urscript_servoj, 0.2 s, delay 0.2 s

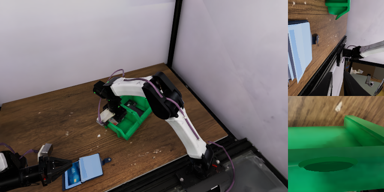R joints 33 131 104 -57 0 -89, 391 -53 34, 10 5 -99, 85 52 11, 53. L joints 8 97 38 -56 74 24, 202 173 103, 3 -96 -27, 3 -27 96, 12. Camera -117 0 707, 64 -27 -72, -39 -92 0
servoj([0.5792, 2.2778, 1.8115, -0.9934, 0.0049, -1.5524]) # right
rq_move(101) # right
servoj([0.1409, 1.6878, 0.6665, -0.9800, 1.2907, 0.4195]) # left
rq_move(220) # left

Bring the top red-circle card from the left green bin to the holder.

servoj([0.5779, 2.2942, 1.7856, -0.9730, -0.0005, -1.5529]) # right
rq_move(108) # right
